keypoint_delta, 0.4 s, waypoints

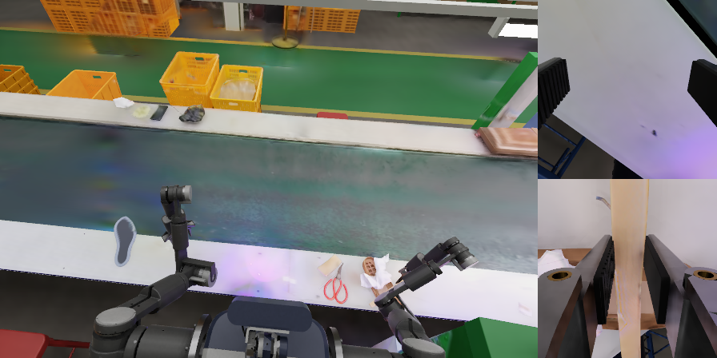R 616 1207 412, -18 98 -11, 49 -1 -87, 19. L -374 1122 577, -4 100 -3, 80 5 60, 75. Camera 1301, 2 77 64, 100 -2 0

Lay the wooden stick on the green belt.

R501475500502501497498501505 L501501498500500500500500500
